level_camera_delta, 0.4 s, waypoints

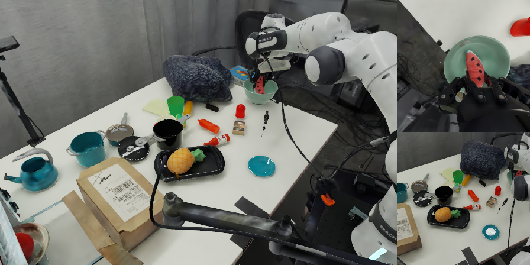R 291 668 1166, -3 99 13, -97 0 -23, 43. Camera 747, 0 64 77, 100 0 0

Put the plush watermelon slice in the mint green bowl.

R500499497499500500462
